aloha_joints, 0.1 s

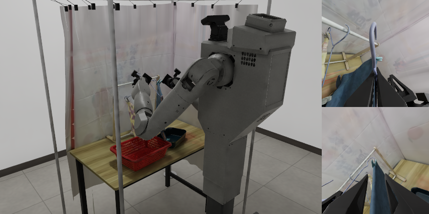R joints -10 4 18 110 -34 -6 -56, 657 -138 476, 91 -39 -18, -40 -66 -63, 41. L joints 32 24 -31 -93 97 32 -12, 720 -13 490, 61 -78 -15, -37 -45 81, 4. Torso joints -153. Base. Camera -844 1182 1005, 72 -61 -34, -64 -76 0
[0.565, 0.415, -0.550, -1.621, 1.697, 0.558, -0.212, 0.05, -0.171, 0.071, 0.315, 1.918, -0.600, -0.105, -0.981, 0.46, -0.153, 0.000, 0.000, 0.000]

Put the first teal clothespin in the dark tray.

[0.563, 0.415, -0.546, -1.625, 1.707, 0.561, -0.210, 0.00, -0.173, 0.116, 0.297, 1.906, -0.569, -0.144, -0.982, 0.46, -0.153, 0.000, 0.000, -0.001]
